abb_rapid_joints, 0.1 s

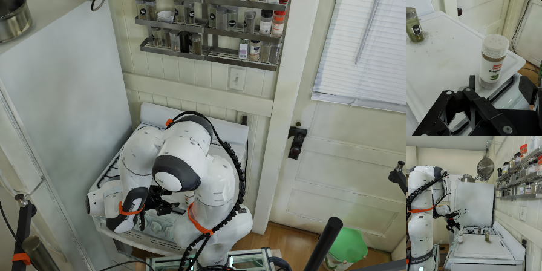R joints 10 -2 56 -152 -39 96 -24, 244 129 154, 34 -84 -43, -92 -38 2, 63. Camera -558 76 1236, 73 -6 -68, -8 -100 0
MoveAbsJ [9.6,-1.8,56.1,-151.8,-39.4,96.2,-23.7], vmax, fine, tool0;
g_MoveTo 63.4;

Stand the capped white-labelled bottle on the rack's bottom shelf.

MoveAbsJ [9.7,-2.2,56.2,-152.6,-39.5,96.4,-23.1], vmax, fine, tool0;
g_MoveTo 64.1;
